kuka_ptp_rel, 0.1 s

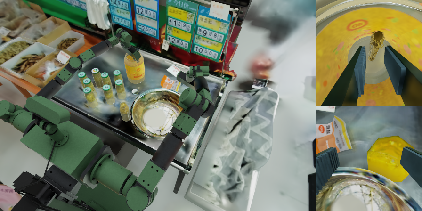R joints 27 83 -56 -55 140 46 33, 719 -269 185, 42 12 -90, -8 -98 -17, 82. L joints -14 99 34 -14 -128 76 0, 785 177 180, 31 -12 -94, -34 -94 1, 24. Camera -98 -491 1109, 52 28 -81, 48 -88 0

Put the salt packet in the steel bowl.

R: PTP_REL {A1 -1.22, A2 -1.72, A3 -0.52, A4 0.18, A5 -0.01, A6 -0.33, A7 -0.69}
R: GRIP(84.0)
L: PTP_REL {A1 -2.10, A2 0.45, A3 2.83, A4 0.43, A5 -3.38, A6 1.71, A7 2.37}
L: GRIP(23.3)
